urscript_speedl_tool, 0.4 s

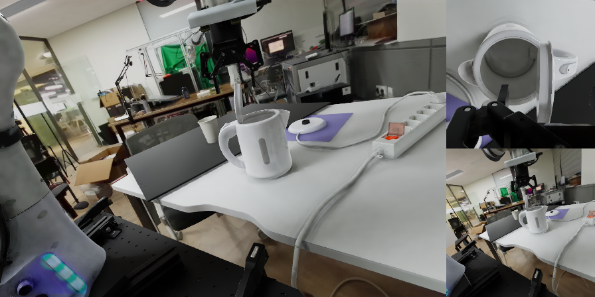R 15 68 570, -8 100 1, -98 -8 15, 89. Camera 307, -10 34 93, 96 29 0

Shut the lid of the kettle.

speedl(in_tool([-0.009, -0.129, 0.031, 0.23, 0.00, -0.04]), a=5)
rq_move(1)
